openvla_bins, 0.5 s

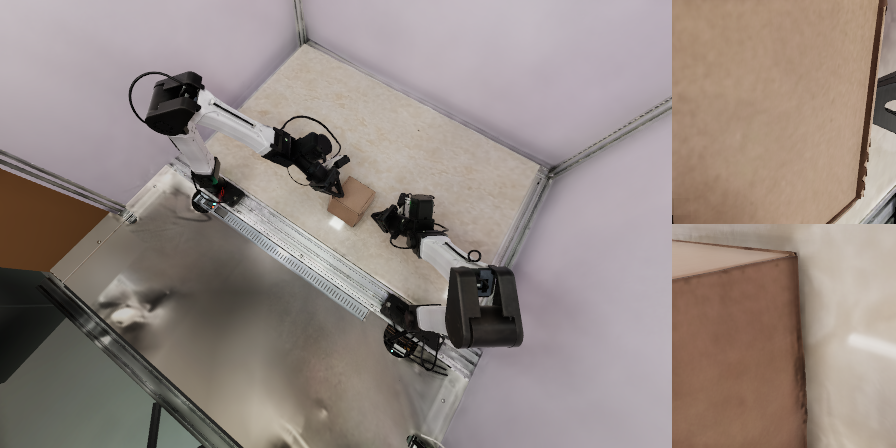R 129 -27 819, -59 -28 76, 50 62 61, 0. L 13 -97 798, 66 55 51, 55 11 -83, 0. Camera 819, 0 -30 -96

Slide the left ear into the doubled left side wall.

114 128 136 127 128 127 0 128 129 131 128 129 128 0
